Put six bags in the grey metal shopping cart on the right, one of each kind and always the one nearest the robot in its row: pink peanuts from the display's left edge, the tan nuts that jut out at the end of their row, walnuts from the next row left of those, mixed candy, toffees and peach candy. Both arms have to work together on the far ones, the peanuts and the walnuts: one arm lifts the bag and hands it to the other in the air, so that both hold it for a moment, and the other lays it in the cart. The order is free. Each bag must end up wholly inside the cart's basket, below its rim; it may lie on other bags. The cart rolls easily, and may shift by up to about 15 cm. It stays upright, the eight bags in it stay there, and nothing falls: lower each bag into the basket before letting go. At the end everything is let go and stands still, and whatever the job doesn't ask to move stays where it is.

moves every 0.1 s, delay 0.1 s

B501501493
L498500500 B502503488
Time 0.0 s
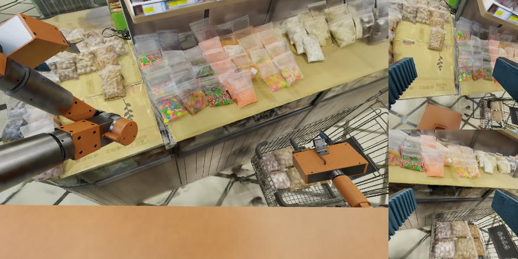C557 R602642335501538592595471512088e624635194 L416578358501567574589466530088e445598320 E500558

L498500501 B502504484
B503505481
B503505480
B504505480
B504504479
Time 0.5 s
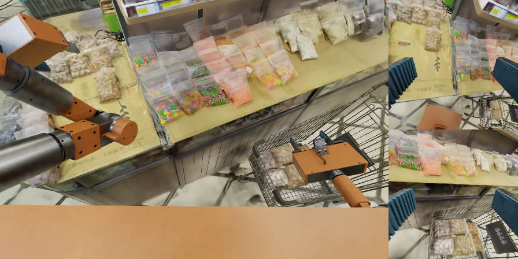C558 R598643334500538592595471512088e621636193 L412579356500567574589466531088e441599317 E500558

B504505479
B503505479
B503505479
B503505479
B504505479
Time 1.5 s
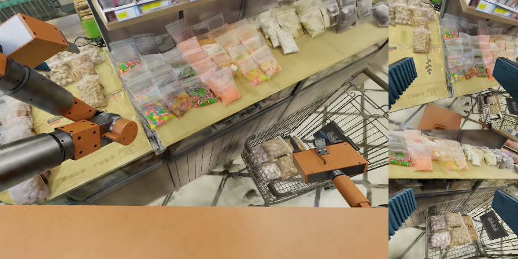C558 R601647327502538592595471510088e622640186 L416583352502567574589466529088e444603313 E500558

B503505479
B504505479
B504505480
B504505479
B503505479
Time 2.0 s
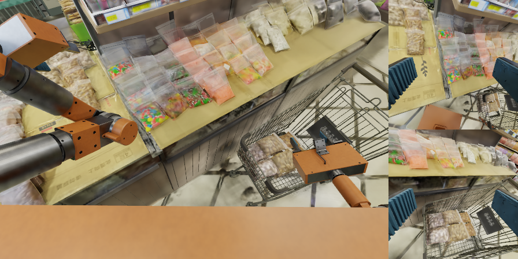C558 R601647327502538592595471511088e622640186 L415583352502567574589466529088e444603313 E500558

B503505479
B503505479
B503505479
B504505479
B504505480
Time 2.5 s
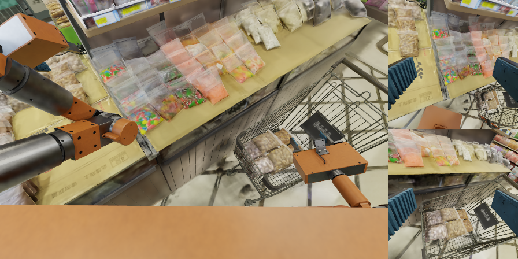C558 R599644330502538592595471510088e620637189 L413579355502567574589466529088e442599316 E500558

B504505480
B503505479
B503505479
B503505479
B503505479
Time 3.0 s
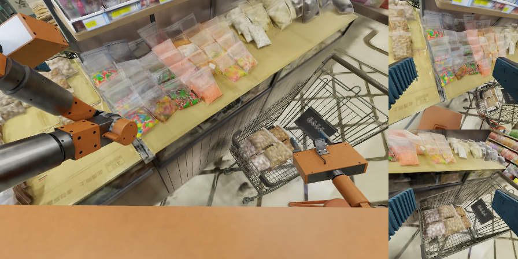C558 R599644330502538592595471510088e620637189 L413579355502567574589466529088e442599316 E500558

B503505479
B503505479
B504505479
B504505479
B504505479
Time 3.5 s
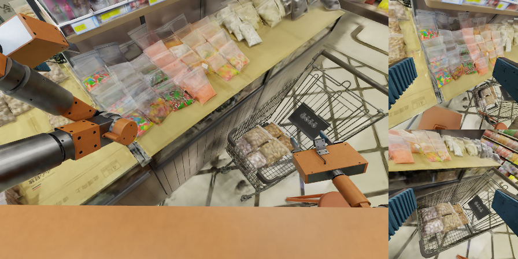C559 R600644329502538592595471510088e621637188 L414580354502567574589466529088e442600315 E500558

B503505479
B503505479
B503505479
B503505479
B503505479
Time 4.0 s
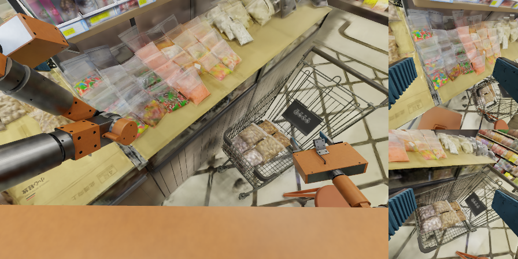C559 R599644329501538592595471511088e621637189 L413580353501567574589466529088e442600315 E500558

B503505479
B503505479
B503505480
B503505480
B504505479
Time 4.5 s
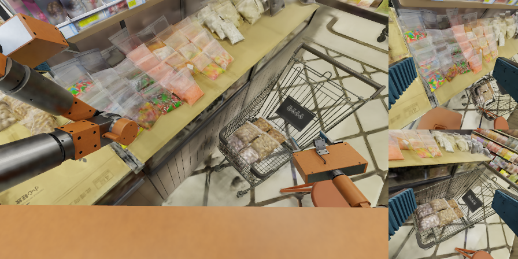C559 R599643329501538592595471511088e622636188 L413579352501567574589466530088e442599313 E500558

B504505479
B504505479
B503505479
B503505479
B503505479
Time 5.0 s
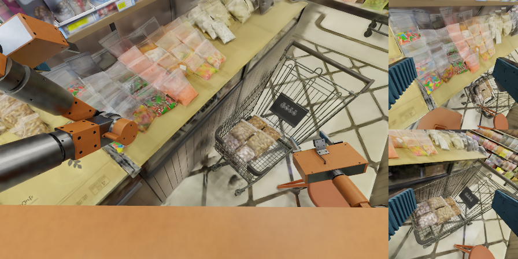C559 R600643328501538592595471511088e621636187 L414579352501567574589466529088e442599314 E500558

B503506479
B503506479
B503506479
B503505480
B503505480
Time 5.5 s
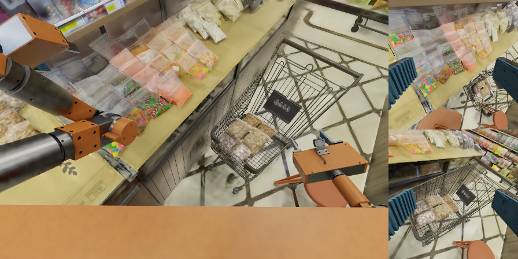C558 R599642329502538592595471510088e619635188 L413578355502567574590466528088e441598316 E500558

B503505479
B503505479
B503505479
B503505479
B503505479
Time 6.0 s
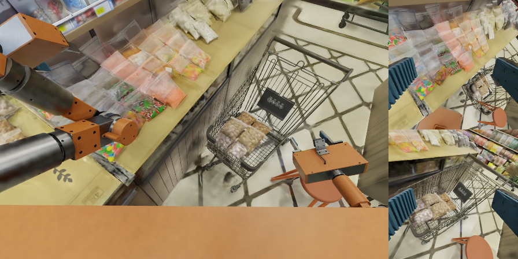C558 R599641332500538592595471512088e622634191 L413577354501567574589466530088e442597315 E500558

B502504485
B501503491
hold
hold
hold
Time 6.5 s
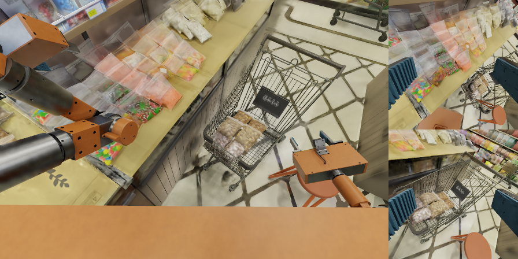C558 R599641332500538592595471512088e622634192 L413577353500567574589466531088e442597315 E500558

hold
hold
R498502501500500501500e499501501
R491506503499499504500e496503503
R481512506498498509500e493506507
R472516509498497514500e490509510
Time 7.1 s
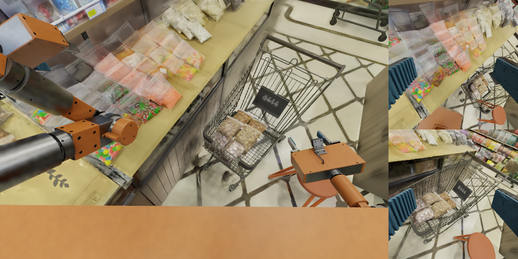C558 R596643333497539592596475513088e621635193 L413577353500567574589466531088e442597315 E500558

R464518511497496517500e487511512
R456518513496495520500e483513517
R449516515496495524500e481514519
R443513516496495526500e479514522
R439509518495495528500e477514525
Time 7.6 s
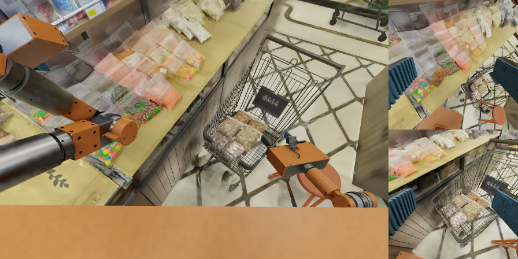C558 R573652339474540588596515522088e613641201 L412577353500567574589466531088e442597315 E500558

R436505519495494530500e476514527
R436500519495495529500e475512528
R438497519494495529500e474511529
R437493520493495530500e473510531
R441492520492496528500e474508531
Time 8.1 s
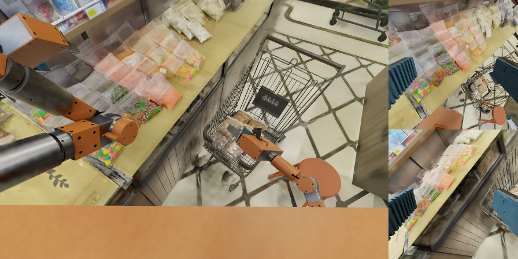C558 R538653349446526580570567526088e600648215 L412577353500567574589466531088e442597315 E500558

R443489520492496528500e474506531
R448490518491497526500e476504530
R452492517491497523500e476502528
R456492516492497520500e478501527
R461494515492498517500e480500525
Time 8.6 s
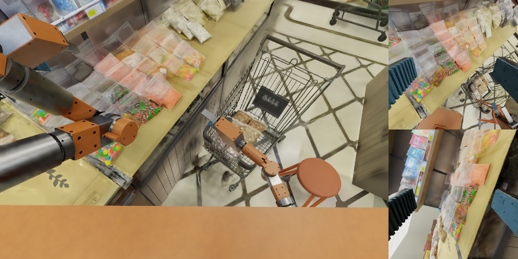C558 R510648359433508574527595515088e587650231 L412577353500567574589466531088e442597315 E500558

R465495513492498515500e482499522
R471496511493498513500e485498519
R477497509494498510500e488498515
R483499506496499506500e491499510
R491499503498499504500e495499506
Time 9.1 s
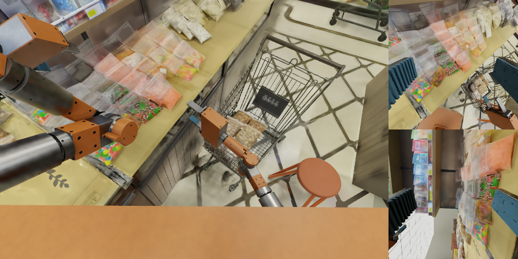C558 R495646365430501571503600502088e579650241 L413577353500567574589466531088e442597315 E500558

R496500500e498500502
hold
hold
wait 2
L490507503498498501500e493507499
L465529510494494505500e475527493
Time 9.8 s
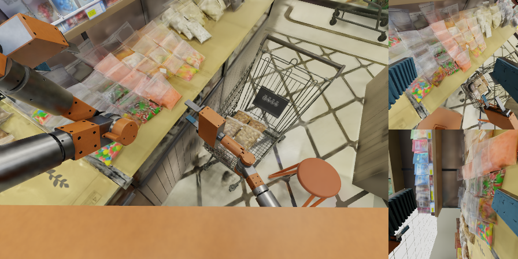C558 R493646365429500570500600501088e578649242 L412578354500568574589466531088e439599314 E500558

L433556513488490510500e454550481
L405580509483487513500e435564467
L389591497482486515500e425566452
L384592482482488514500e424559441
L391580471484490512500e431544440
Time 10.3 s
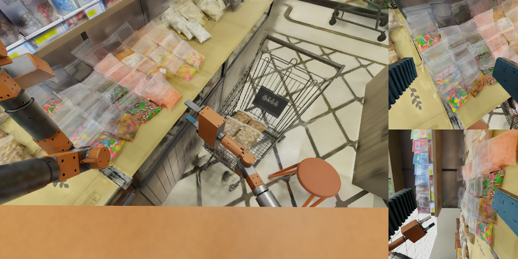C558 R493646365429500570501600501088e578649242 L368612358472580553585495553088e413624300 E500558

L409559468487492510500e443529448
L444534476492495507500e465515466
L479513489497498503500e487506486
L497503498
hold
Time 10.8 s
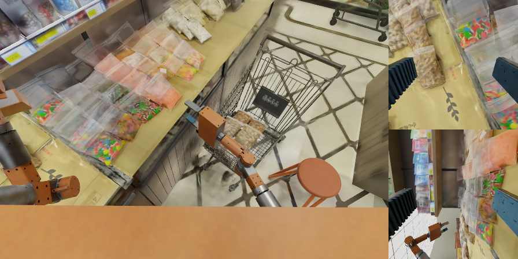C558 R493646365429500570501600501088e578649242 L336634347456582537578514561088e390636279 E500558

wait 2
L495504501e495501496
L480516504500498500500e482503486
L461532506500495500500e466504473
L446545502500493500500e454502462
L436552495501491498500e448498455
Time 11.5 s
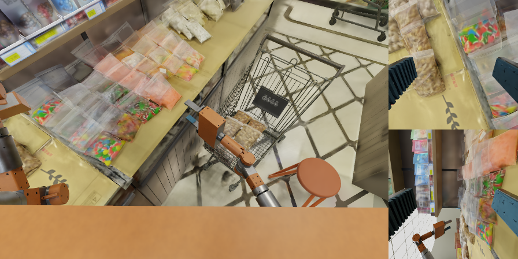C558 R493646365429500570501600501088e578649242 L322646351455582536575512565088e379636270 E500558

L429555485502489497500e445492452
L429550477503487496500e447486454
L436541473504487495500e455483462
L448529475503489496500e466484471
L467516482501493499500e480489483
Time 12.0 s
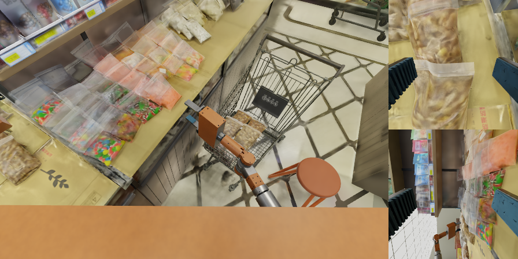C558 R493646365429500570501600501088e578649242 L291669342455583533560501580088e357632251 E500558

L487505492500497500500e493496493
L497501498
hold
hold
hold
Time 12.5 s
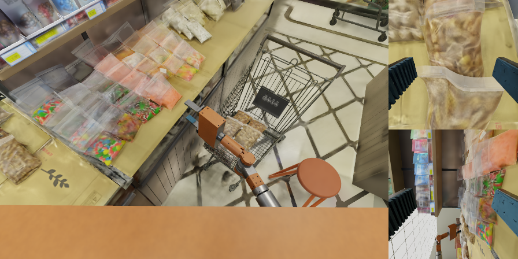C558 R493646365429500570501600501088e578649242 L284670339454583531557501582088e352629248 E500558

L500506500500500500468
L501512501501500500468
L501514500500500500478
L501514500500500500490
L501515500
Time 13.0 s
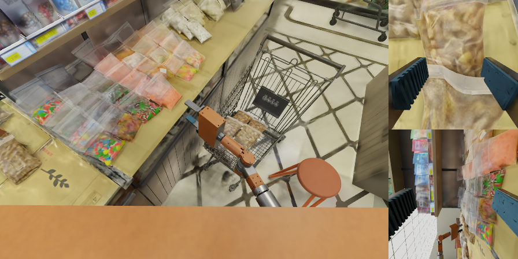C558 R493646365429500570501600501088e578649242 L284675340454583532557500582060e353630247 E500558

L501515500
L500514500
L504511497
L509507494
L510506494
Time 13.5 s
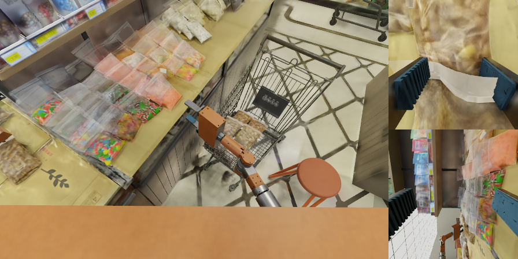C558 R493646365429500570501600501088e578649242 L286681339453582533557500582057e356632246 E500558

L510506493
L511503492499500499500
L512503491
L512503492
L512504492499500499500
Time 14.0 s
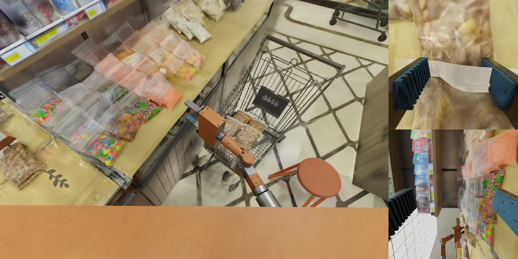C558 R493646365429500570501600501088e578649242 L291682335454583532557500582057e359634242 E500558

L508503494
L508502494
L511503492500499498500
L512504491499498498500
L511503491
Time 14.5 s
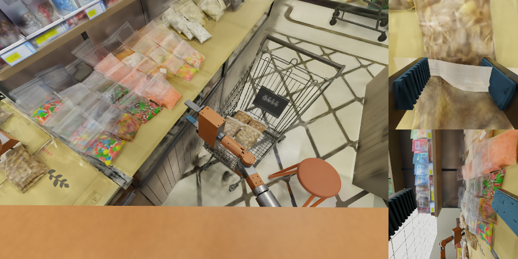C558 R493646365429500570501600501088e578649242 L295682332454583531556500583057e361636239 E500558

L508503494
L508506493499498498500
L510507491499496497500
L512508491499496497500
L512509490499496497500
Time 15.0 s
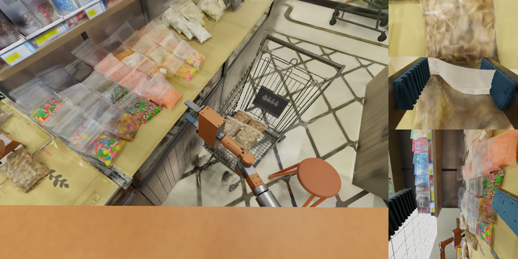C558 R493646365429500570501600501088e578649242 L299682329454584529553500585057e364638238 E500558

L513508490499496497500
L500500500500500500500
L500500500500500500500
L505505492498497498500
L505505498
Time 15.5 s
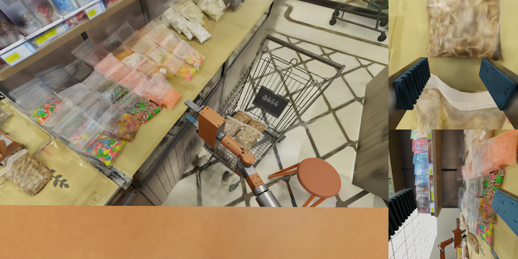C558 R493646365429500570501600501088e578649242 L301684326455585526550500586057e365639238 E500558

hold
hold
hold
L495502501497501494500
L491505502493502488500
L492507503493501488500
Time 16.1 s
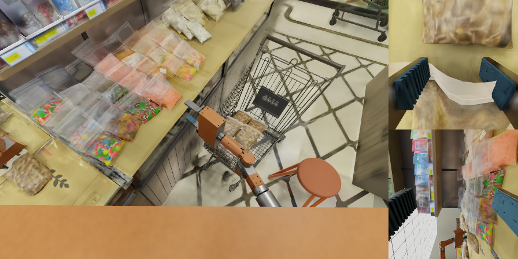C558 R493646365429500570501600501088e578649242 L302687326463590523551500586057e364637240 E500558

L495508503493500489500
L497511501493500489500
L497510502494500489500
L503505498497499494500
L508501494499498500500
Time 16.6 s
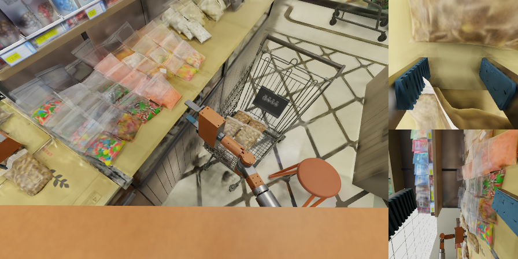C558 R493646365429500570501600501088e578649242 L300692327482598512551499586057e355630251 E500558

L511501492500498500500
L512502491500497500500
L512502491
L508502495
L506502495500498499500
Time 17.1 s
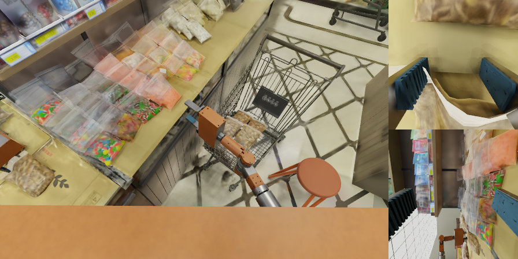C558 R493646365429500570501600501088e578649242 L305692323481598510548500588057e358633248 E500558

L510502493500496499500
L512502492500496500500
L512502492500497500500
L512502491500497500500
L511502492500497500500
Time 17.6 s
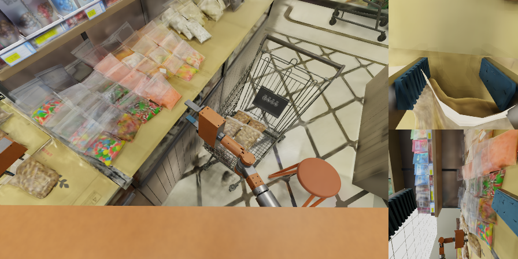C558 R493646365429500570501600501088e578649242 L310692319481598509543500590057e362636245 E500558

L511503492500497500500
L512502493500496500500
L513502493500496500500
L512502493500497500500
L512502493500497500500
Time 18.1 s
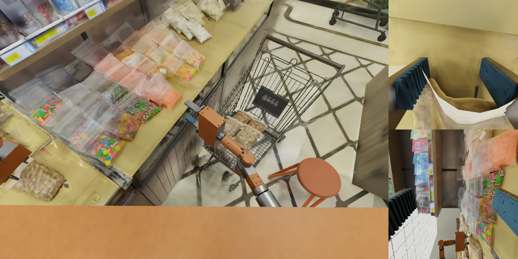C558 R493646365429500570501600501088e578649242 L316693315480598508537500593057e367639242 E500558

L513502492500497500500
L513501493500497500500
L511502494500497500500
L511502495
L513502496
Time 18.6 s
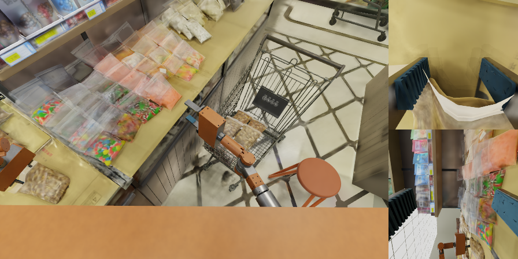C558 R493646365429500570501600501088e578649242 L322693312479597507531500595057e372642239 E500558

L514502496
L514502495
L513502495
L513501496
L512501496500500501500
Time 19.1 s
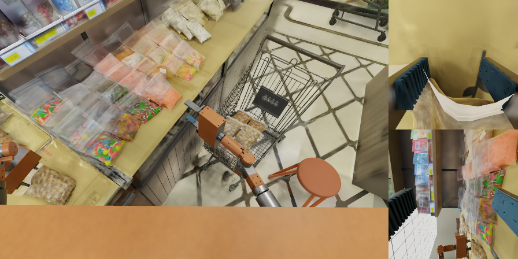C558 R493646365429500570501600501088e578649242 L330694309479597507531500595057e378644236 E500558

L513502496
L514502495
L514502495
L514502496
L514501496
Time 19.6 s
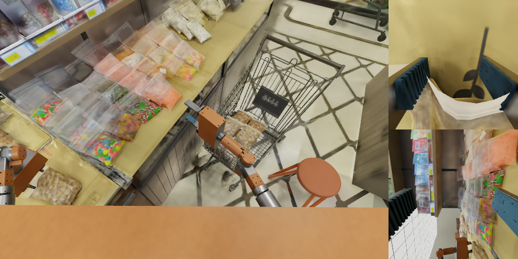C558 R493646365429500570501600501088e578649242 L336694307478597507531500595057e382645233 E500558

L509501497
L509502497
L513501496
L514501495
L514502495501500501500
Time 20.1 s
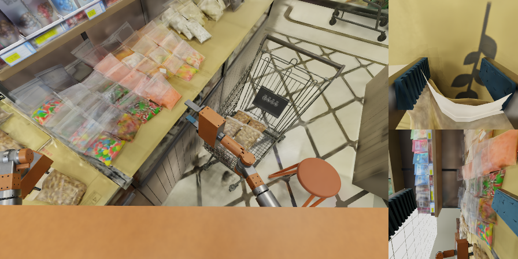C558 R493646365429500570501600501088e578649242 L342695305478597507531500595057e386647231 E500558

L514502495
L511502496
L509501497
L512501496
L514502495
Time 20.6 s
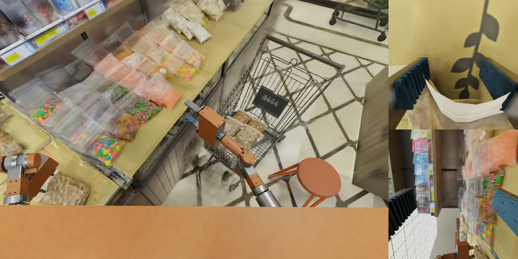C558 R493646365429500570501600501088e578649242 L348695303477597508531500595057e391648228 E500558

L514502496
L514501496
L510501497
L510501496
L512501496
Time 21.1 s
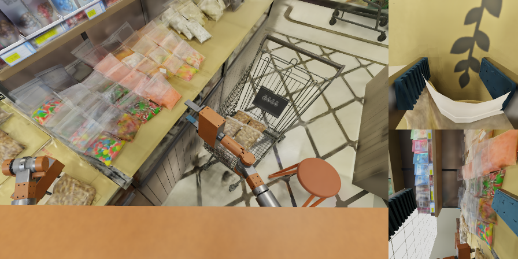C558 R493646365429500570501600501088e578649242 L354695301477597508531500595057e396648225 E500558

L514501495
L514500495500500501500
L514501496
L512502496
L510501497
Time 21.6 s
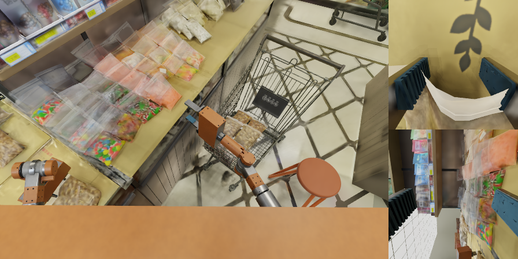C558 R493646365429500570501600501088e578649242 L361695299476597508531500595057e401649222 E500558

L510501497
L509501497
L508501497
L507501498
L506500498
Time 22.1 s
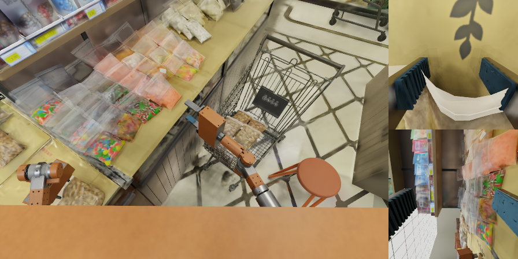C558 R493646365429500570501600501088e578649242 L365696298476597508531500595057e404649221 E500558

L506500498
L505501498
L505501498
L505500499
L504500499
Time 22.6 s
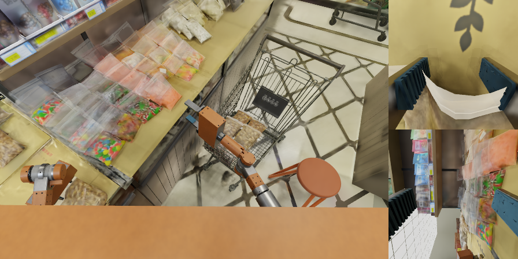C558 R493646365429500570501600501088e578649242 L368695297476597508531500595057e406649219 E500558

L503501499
L503501499
L503501499
L503500499
L503500498
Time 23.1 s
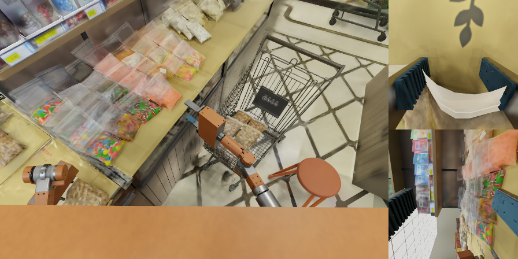C558 R493646365429500570501600501088e578649242 L370695296476597508531500595057e407649219 E500558

L503501499
L503501499500500501500
L503500499
L503500499
L503501499
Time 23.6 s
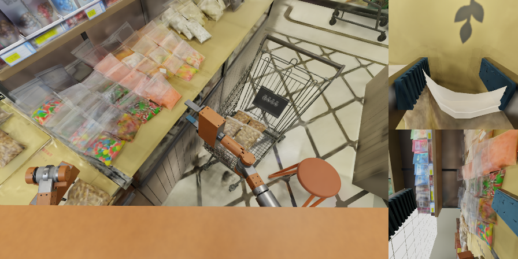C558 R493646365429500570501600501088e578649242 L371695296475596508531500595057e409649218 E500558

L503501499
L503501499
L502501499
hold
hold
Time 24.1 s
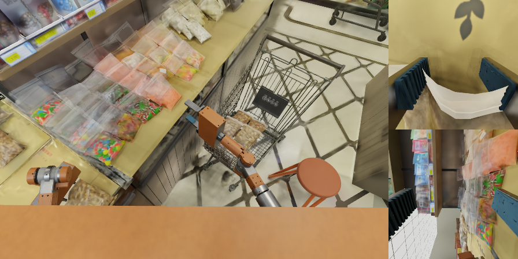C558 R493646365429500570501600501088e578649242 L372696296475596508531500595057e410649217 E500558

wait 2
L506500498
L512500496
L514500496
L513500495501500500500
L509500497
L509500497
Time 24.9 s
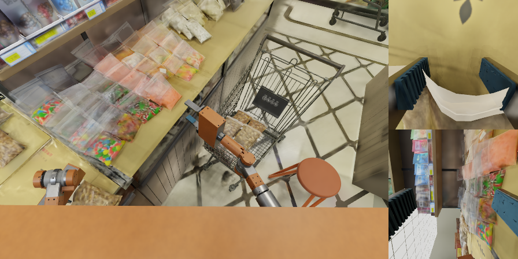C558 R493646365429500570501600501088e578649242 L377695294474596509531499595057e414648215 E500558

L512500496
L513500495500500501500
L514500495
L510501497
L498499501
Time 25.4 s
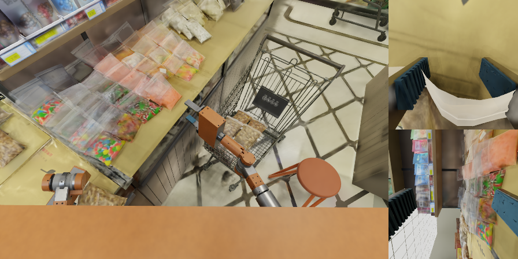C558 R493646365429500570501600501088e578649242 L383695292473596509532500595057e418647212 E500558

L489497503
L486496504
L491497503
L496478502
L497457501
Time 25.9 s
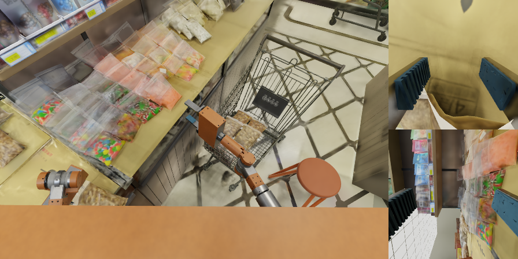C558 R493646365429500570501600501088e578649242 L380693292475596508531500595057e416648215 E500558

L496451504
L496451505
L497472504
L499492504e504501508
Le505500502
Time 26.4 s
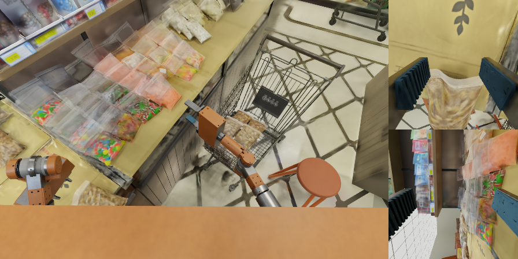C558 R493646365429500570501600501088e578649242 L379673293474596509532500595057e414650227 E500558

hold
hold
hold
L492502499499501503500e496500497
L471504497497507511500e484499487
L445505493492515521500e467497475
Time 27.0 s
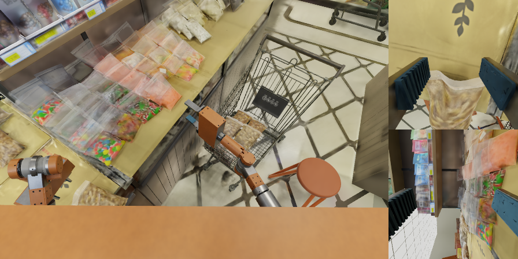C558 R493646365429500570501600501088e578649242 L376674293471595509534502594057e412649225 E500558

L423503490487522530500e452493465
L411495492482529535500e442486460
L410487496476535539500e435478458
L416481505470540542500e431470459
L431480513466542541500e432463464
